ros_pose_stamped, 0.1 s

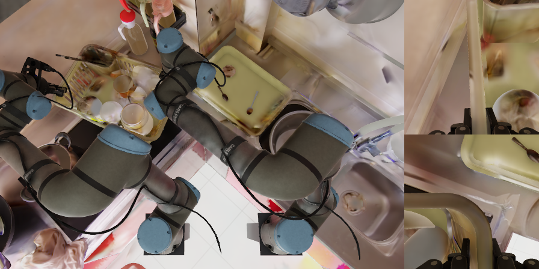R 530 157 229, 0 1 -100, -39 -92 0, 24. L 543 620 231, 39 -15 -91, -38 -92 -1, 19. Camera 32 32 1218, 30 4 -95, 0 -100 -4
right_pose: {position: {x: 0.5296, y: 0.1571, z: 0.2294}, orientation: {x: -0.980, y: 0.197, z: 0.001, w: 0.003}}
right_gripper: {position: 0.0242}
left_pose: {position: {x: 0.5430, y: 0.6200, z: 0.2313}, orientation: {x: 0.958, y: -0.191, z: 0.211, w: 0.038}}
left_gripper: {position: 0.0185}

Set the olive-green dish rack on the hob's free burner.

right_pose: {position: {x: 0.5293, y: 0.1580, z: 0.2225}, orientation: {x: -0.981, y: 0.195, z: 0.002, w: 0.002}}
right_gripper: {position: 0.0000}
left_pose: {position: {x: 0.5429, y: 0.6197, z: 0.2230}, orientation: {x: 0.958, y: -0.189, z: 0.210, w: 0.040}}
left_gripper: {position: 0.0004}
